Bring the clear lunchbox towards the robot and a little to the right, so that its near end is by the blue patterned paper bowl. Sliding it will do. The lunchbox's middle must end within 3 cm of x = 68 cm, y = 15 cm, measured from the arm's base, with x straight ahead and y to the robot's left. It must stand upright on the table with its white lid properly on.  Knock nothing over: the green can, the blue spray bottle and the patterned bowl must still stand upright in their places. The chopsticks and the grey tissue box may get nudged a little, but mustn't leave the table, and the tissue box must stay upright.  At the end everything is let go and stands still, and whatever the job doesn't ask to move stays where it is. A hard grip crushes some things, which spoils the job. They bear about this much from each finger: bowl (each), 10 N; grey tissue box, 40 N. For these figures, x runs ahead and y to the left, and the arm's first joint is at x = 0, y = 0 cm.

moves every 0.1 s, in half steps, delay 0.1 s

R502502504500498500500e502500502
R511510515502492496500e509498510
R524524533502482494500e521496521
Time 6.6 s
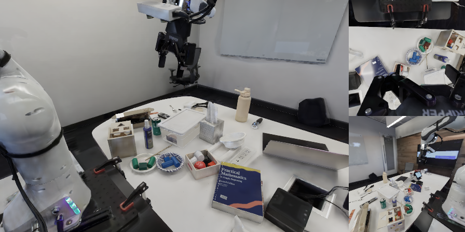C528 R495537384477597506438480576089e408456319

R539540554503470488500e536492536
R552558577505458484500e551490551
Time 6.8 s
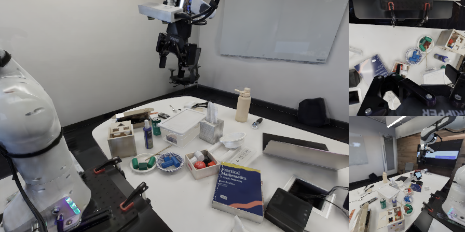C528 R497538386479597506434481573089e409456320

R561574597505448482500e564492567
R564590613507438480500e572494580
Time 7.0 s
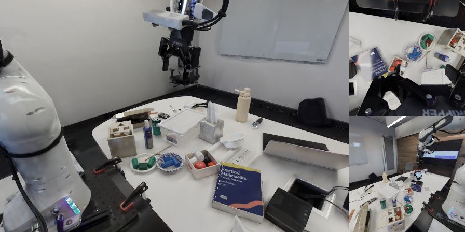C528 R500542392483598506427483566089e412456323

R567602627507428478500e581500594
R563614641507420476500e588506604
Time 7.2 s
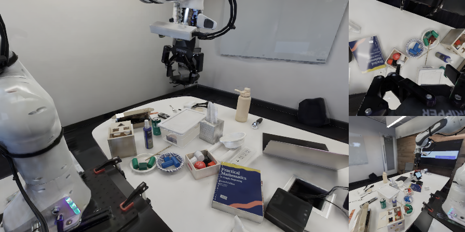C528 R504549400488599505416487553089e417455328

R558624653509414476500e590514613
R549634664509408476500e592524621
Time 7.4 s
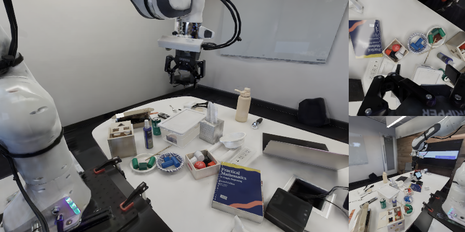C528 R508558409493600505407492535089e422455335

R537642668509404476500e593536625
R525650669509402476500e591546629
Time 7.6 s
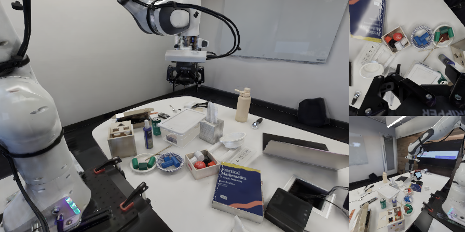C528 R510568421499600506401498512089e428457344

R511656666511402473500e585556630
R492658663511402473500e577566628
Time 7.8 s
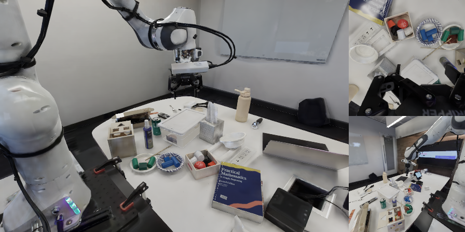C528 R511579433504600509401505487089e434460352

R476656655511404475500e569574625
R462652646511408475500e560580619
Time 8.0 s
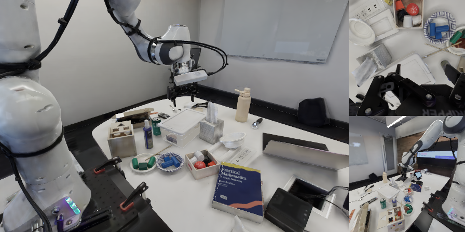C528 R509591445508599513408512463089e439464361

R453644635513412475500e552584609
R446636621513418477500e543586602
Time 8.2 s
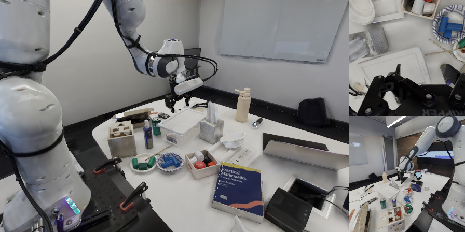C528 R505603455510598518420518443089e443469370

R443624605513426477500e537584590
R445608589513434479500e528580579
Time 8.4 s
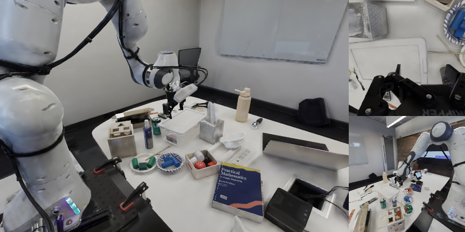C528 R499614462511597523435524428089e446475377

R450592577511442481500e522572567
R457574562511452483500e515564555
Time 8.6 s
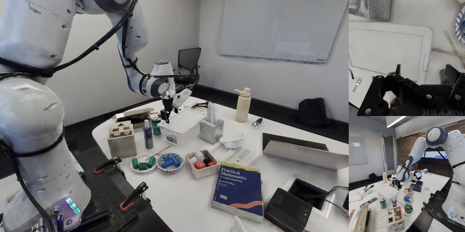C528 R494622468511596527449529419089e448481382

R469554550509464485500e510550542
R482534539507476490500e508536530
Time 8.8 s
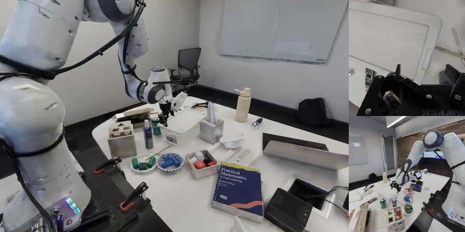C528 R489628471511595530460532414089e450485386

R495516528506486494500e505522518
R505502522504492494500
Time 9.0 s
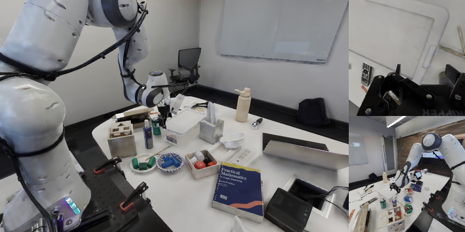C528 R487632473511594532465534412089e450487388

R509496518504496496500
R509496516
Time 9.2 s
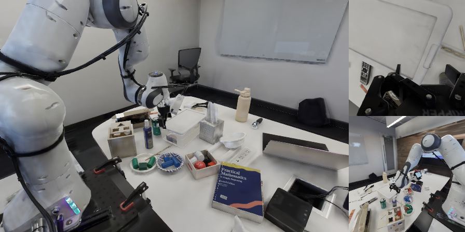C528 R487632474511594532467534412089e450488389

R507496514
R507498512
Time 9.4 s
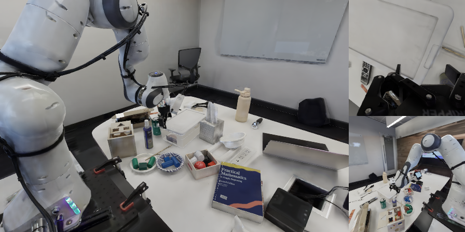C528 R487632474511594533467534412089e450488389

R505498510
R502500508
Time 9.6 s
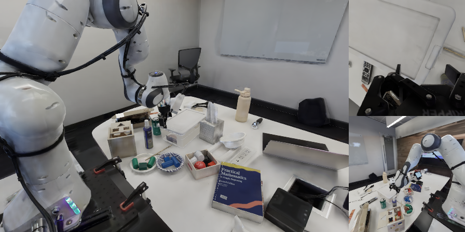C528 R488631475511594533468535412089e450488389

R500502504
hold
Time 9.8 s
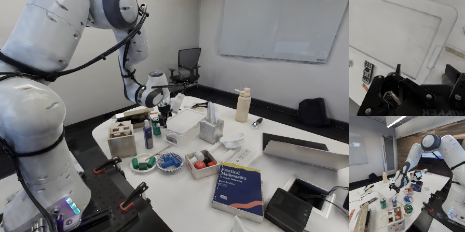C528 R488631475512593534468536412089e450488389

hold
hold
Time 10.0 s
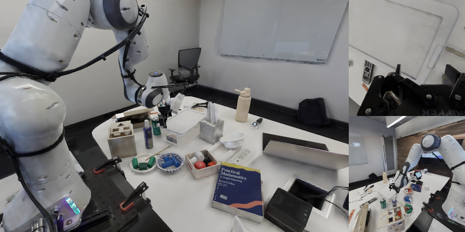C528 R488632476512593534468536412089e450489389

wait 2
R488510505500498500500
R475522513
R473538515
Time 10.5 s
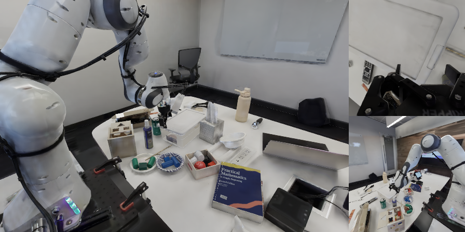C528 R487632476512593534469536412089e450489390

R475550515500496500500
R486554509
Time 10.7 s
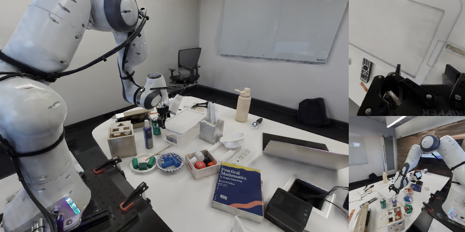C528 R485634477511593534470536412089e449491391

R498552506
R504548504
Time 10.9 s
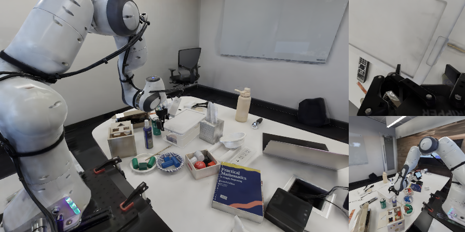C528 R483638477511593534470536411089e450493393

R504544506
R502542506
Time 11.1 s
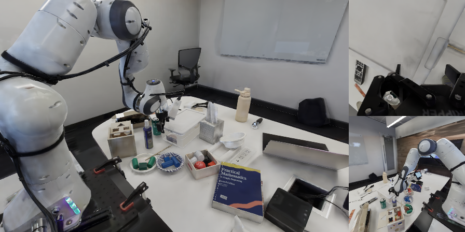C528 R483642477511594534470535411089e451496395

R502542506
R500540502
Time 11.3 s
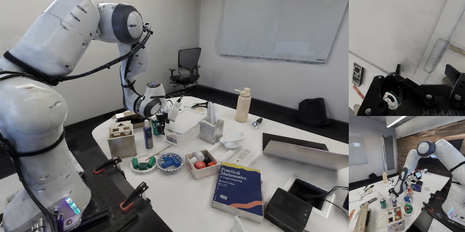C528 R484644477511593534470536412089e451498396

R496550492
R491550480
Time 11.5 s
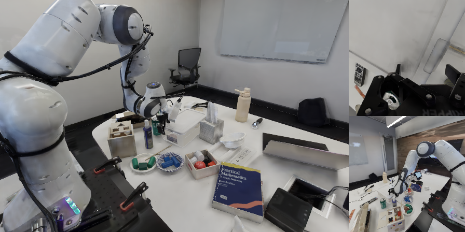C528 R484644478512593536471538412089e451499396

R486548469
R479548449494500504500
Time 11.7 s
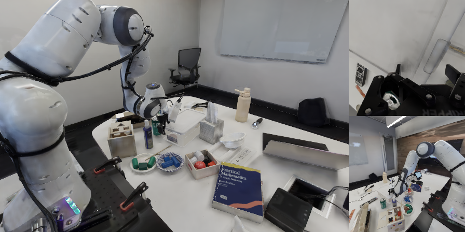C528 R485645479513592537471539413089e451500396

R474548431492500504500
R472548415490500507500
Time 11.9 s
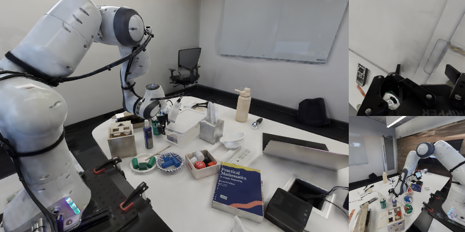C528 R485645479514591538471540413089e452500396

R469546401490500509500
R466546390488498509500
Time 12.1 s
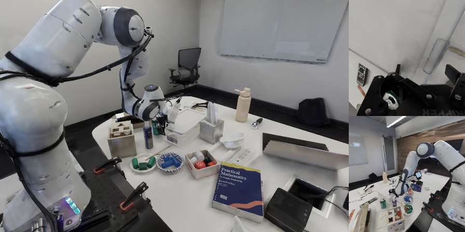C528 R485645477516591539471542414089e452500396

R466544382487498511500
R463544376485498513500
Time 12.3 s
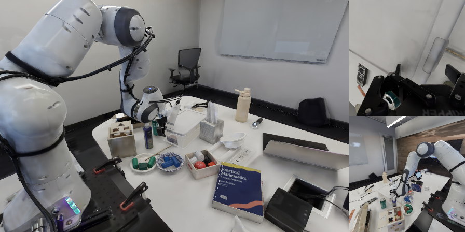C528 R485645474517590540471543414089e453500396

R461544376485498513500
R457544374485498513500
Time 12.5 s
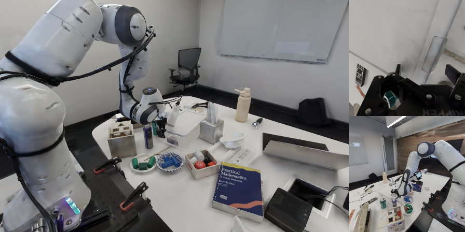C528 R485645470517590540471543415089e454499394

R455544374485496513500
R454544378485496513500
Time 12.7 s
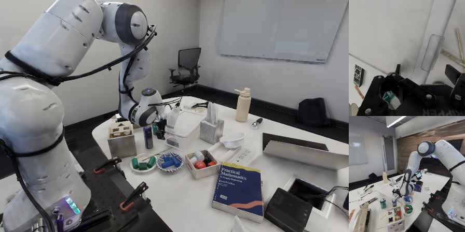C528 R485645465517590540471543415089e455498393

R454544384485496513500
R454544392485498515500
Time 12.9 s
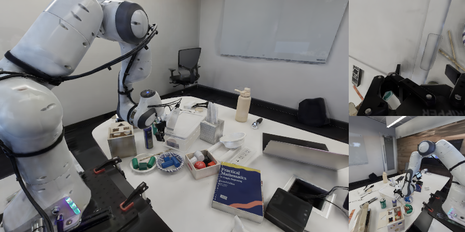C528 R484645461517590540472543415089e457497391

R455544400485498515500
R455544408485496515500
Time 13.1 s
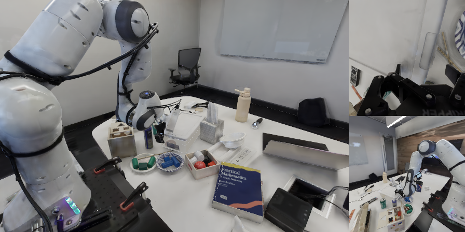C528 R484645458517590540471543415089e457496390

R455544412485496513500
R456544416485496513500
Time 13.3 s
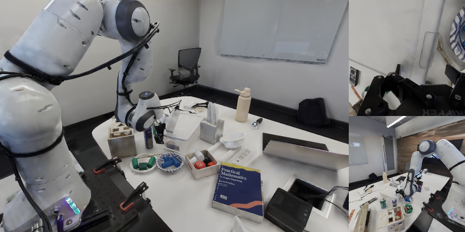C528 R484645456517590540471543414089e458496389

R454544418485496513500
R454544418485498515500
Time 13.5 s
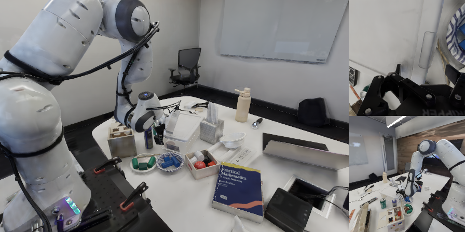C528 R484645454517590540472543414089e458495389

R456544422485498515500
R456544428487496515500
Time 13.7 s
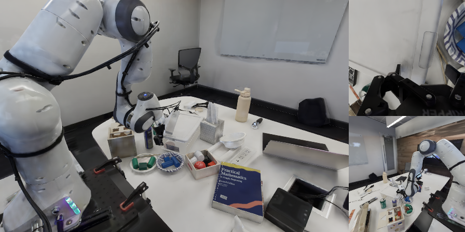C528 R483645453518590539472543414089e458495389

R456544432487496515500
R457544436487496515500
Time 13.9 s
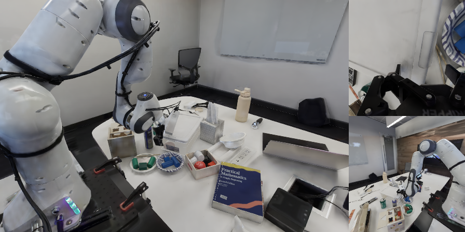C528 R483645452517590539472543414089e459495388

R457544438487498515500
R457544440485498515500
